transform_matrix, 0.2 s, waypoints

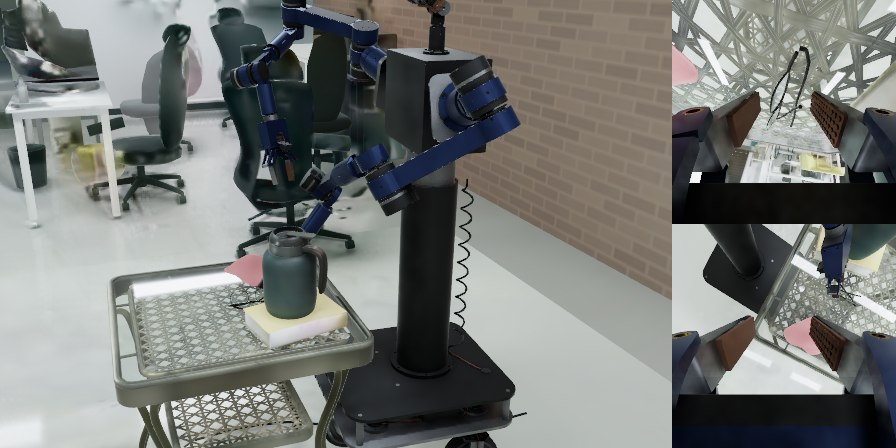R 337 -230 288, -13 28 -95, 85 53 4, 56. L 438 -5 36, 61 3 -80, -23 96 -14, 51. Base. Camera 724 1766 887, -25 -91 -34, -96 27 0
right matrix: -0.512 0.849 -0.130 0.337 0.803 0.527 0.278 -0.230 0.304 0.038 -0.952 0.288; gripper: 0.056
left matrix: -0.761 -0.233 0.605 0.438 -0.268 0.963 0.034 -0.005 -0.590 -0.137 -0.796 0.036; gripper: 0.051
base: 0.000 0.000 0.000

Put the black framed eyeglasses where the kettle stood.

right matrix: -0.510 0.850 -0.128 0.338 0.805 0.525 0.278 -0.231 0.303 0.039 -0.952 0.288; gripper: 0.058
left matrix: -0.762 -0.234 0.604 0.432 -0.267 0.963 0.037 -0.005 -0.591 -0.133 -0.796 0.051; gripper: 0.063
